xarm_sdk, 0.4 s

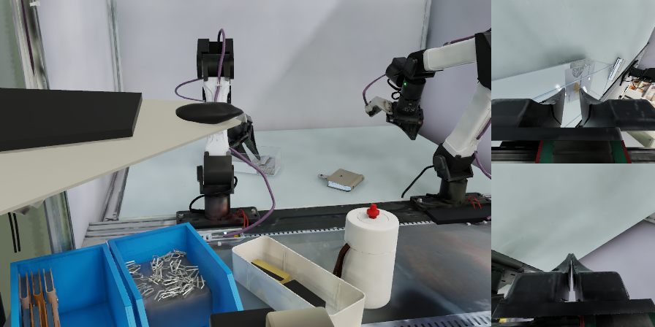R 240 -301 124, 38 -4 -92, 87 -33 37, 0. L 348 160 37, 0 -66 -75, -31 -72 63, 28. Camera -1033 393 534, 93 -14 -35, -15 -99 0
right.set_servo_cartesian([239.7, -300.6, 124.0, 157.9, -5.1, 71.2])
right.set_gripper_position(0)
left.set_servo_cartesian([347.6, 159.7, 37.4, 140.2, -11.8, -13.6])
left.set_gripper_position(283)

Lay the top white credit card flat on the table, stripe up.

right.set_servo_cartesian([239.7, -300.4, 124.2, 157.9, -5.0, 71.1])
left.set_servo_cartesian([347.2, 158.4, 37.4, 140.2, -11.7, -14.1])
left.set_gripper_position(210)
